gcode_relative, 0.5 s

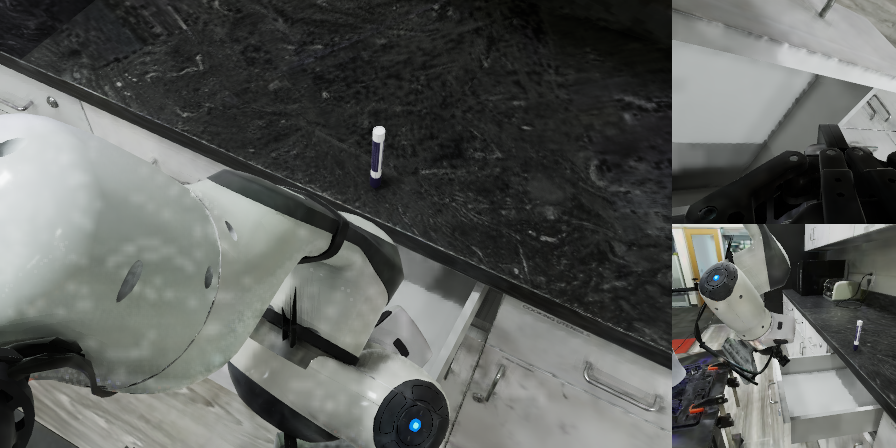R 411 -57 28, 35 51 -78, -45 83 33, 0. Camera 96 -271 814, 52 28 -81, 47 -88 0

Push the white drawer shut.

G91 G1 X-42.3 Y2.8 Z-101.2 A-2.3 B4.3 C-4.0 S0.0
